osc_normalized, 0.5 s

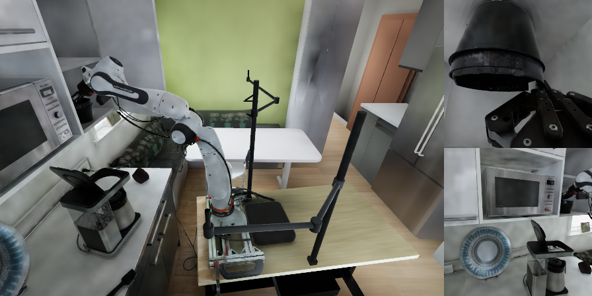R 748 -214 631, 81 -1 -59, 0 100 -1, 4. Camera 79 891 976, -8 -86 -50, -100 9 0

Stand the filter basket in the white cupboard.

[-0.001, -0.002, -0.001, 0.000, 0.000, 0.000, 0.99]
